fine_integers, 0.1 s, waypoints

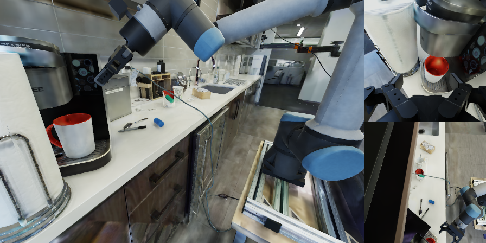R 482 420 276, 47 53 -71, 78 -62 5, 84. Camera 108 650 334, 46 -79 -40, -85 -52 5
48210,41962,27579,-23874,-11808,-10241,8446

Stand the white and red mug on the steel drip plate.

47850,41521,28165,-23886,-11783,-10179,8470
